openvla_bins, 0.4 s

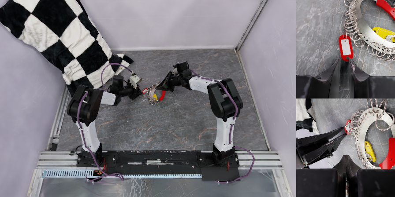R 57 -67 1050, -73 2 69, 56 60 57, 0. L -48 -43 1095, 76 -22 61, 57 68 -46, 13. Camera 956, -3 -48 -88

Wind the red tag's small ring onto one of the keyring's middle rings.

128 128 128 128 128 128 0 128 128 128 128 128 128 38
